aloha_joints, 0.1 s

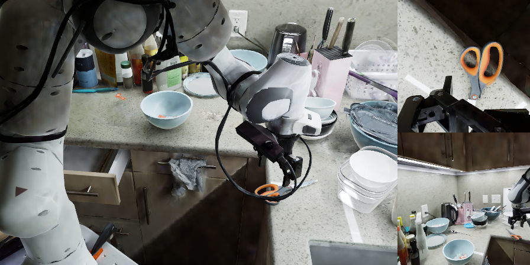R joints -36 16 8 -126 -2 142 -5, 490 -262 85, -2 1 -100, 35 94 0, 85. Camera -208 -515 766, 65 47 -60, 58 -81 0
[-0.628, 0.281, 0.135, -2.193, -0.043, 2.479, -0.085, 1.00]

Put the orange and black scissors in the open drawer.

[-0.621, 0.358, 0.126, -2.215, -0.053, 2.595, -0.055, 1.00]
